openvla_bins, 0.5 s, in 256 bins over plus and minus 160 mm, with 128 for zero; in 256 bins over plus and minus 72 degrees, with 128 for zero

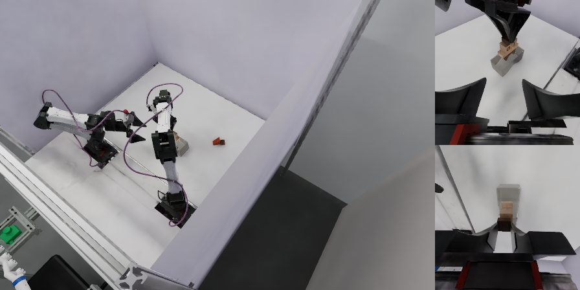R -272 -86 1388, -25 39 88, 59 -66 46, 29. L -411 -74 1388, 96 5 28, 11 84 -53, 90. Camera 1301, 0 -52 -85

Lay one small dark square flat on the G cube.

128 129 129 127 128 128 65 128 128 128 128 128 128 255
